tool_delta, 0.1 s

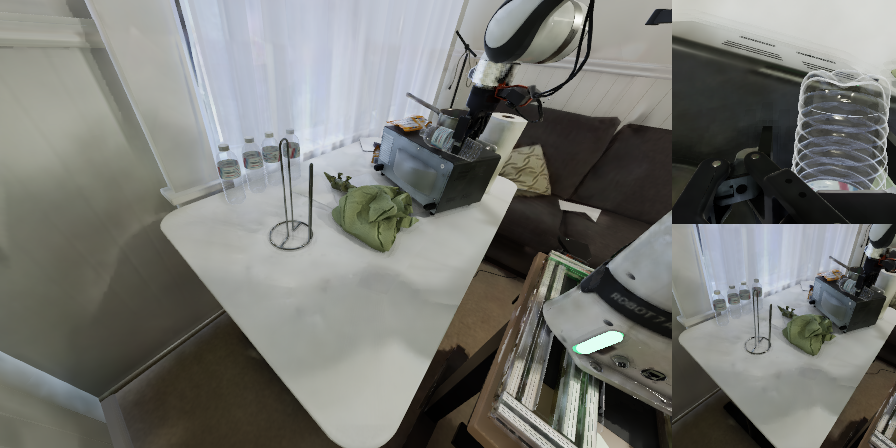R 391 238 664, 0 100 0, -77 0 -63, 74. Camera 457, 4 63 77, 100 -6 0

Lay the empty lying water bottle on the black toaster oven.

R500501479500500500499
